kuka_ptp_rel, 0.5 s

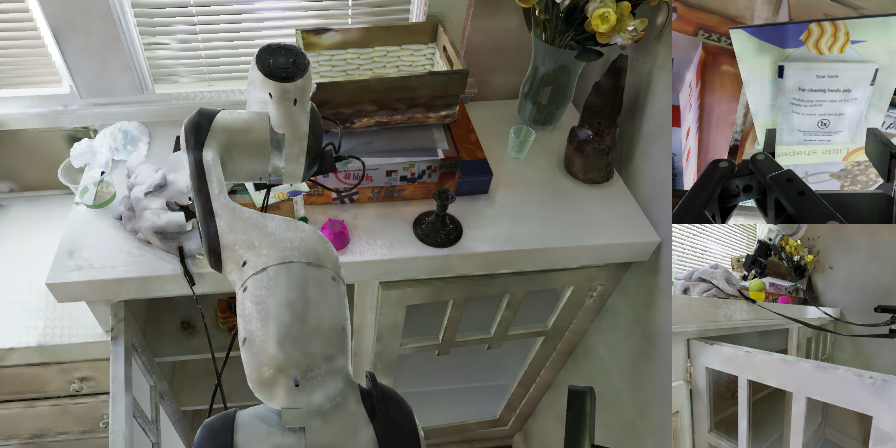R joints -8 38 -3 -55 9 121 -16, 843 -126 94, 47 3 -88, -6 100 0, 67. Camera 93 -17 757, 63 -21 -74, -31 -95 0

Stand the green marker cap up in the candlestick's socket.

PTP_REL {A1 -0.62, A2 -0.09, A3 -0.11, A4 3.21, A5 1.31, A6 -6.83, A7 7.66}
GRIP(72.3)
